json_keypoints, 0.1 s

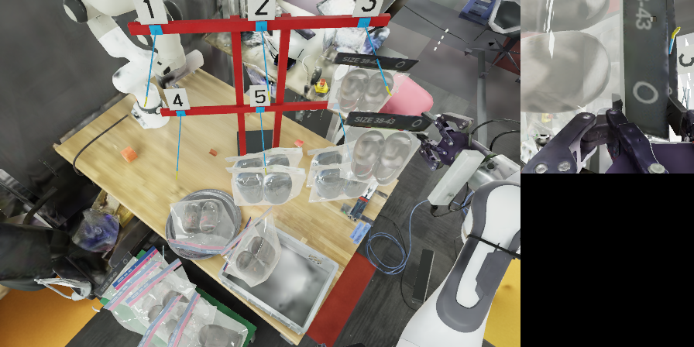R 588 -346 826, 94 27 -20, 26 -22 94, 45. Camera 190 140 1439, 49 -12 -86, -22 -98 1
{"arm": {"points": [475.2, -378.1, 849.8, 579.8, -338.4, 795.4, 596.7, -352.7, 856.5]}}

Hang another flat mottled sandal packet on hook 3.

{"arm": {"points": [486.9, -380.2, 865.6, 598.6, -345.5, 836.0, 603.7, -350.7, 859.4]}}
